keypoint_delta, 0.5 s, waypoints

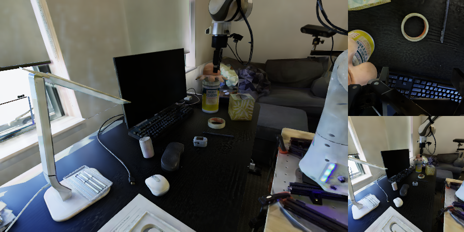R 210 187 912, -4 100 -1, -33 -3 -94, 87. Camera 482, -2 43 90, 100 4 0

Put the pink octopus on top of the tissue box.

R507403665507499508510503497
